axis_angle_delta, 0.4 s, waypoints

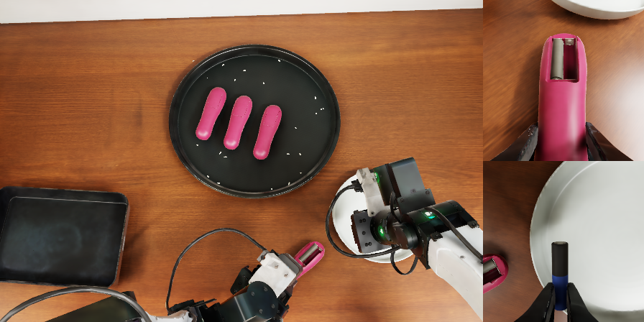R 236 -158 77, 22 19 -96, 25 -96 -13, 9. L 152 -15 30, 48 -60 -64, -70 -71 13, 31. Camera 29 37 925, 37 3 -93, 0 -100 -3

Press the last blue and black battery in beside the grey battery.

right position: -3.6 3.6 1.4; rotation: 0.38 0.23 -0.89 42.7; gripper: 0.0
left position: 0.2 0.0 0.0; rotation: 0.50 -0.61 -0.61 25.5; gripper: 1.8
